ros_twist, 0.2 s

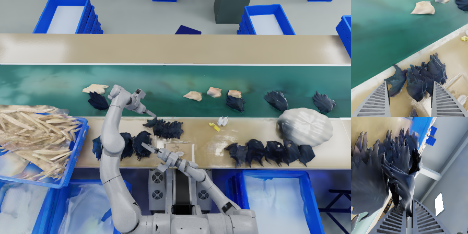R 448 246 149, 49 87 -2, -36 22 91, 10. L 653 221 184, 11 -39 -91, -52 -80 28, 89. Camera 53 55 1360, 44 -1 -90, -1 -100 1

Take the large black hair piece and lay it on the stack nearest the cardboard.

right_twist: {linear: {x: 0.006, y: 0.006, z: -0.015}, angular: {x: 0.22, y: -0.01, z: 0.04}}
right_gripper: {position: 0.000}
left_twist: {linear: {x: 0.000, y: 0.000, z: 0.000}, angular: {x: 0.00, y: 0.00, z: 0.00}}
left_gripper: {position: 0.090}
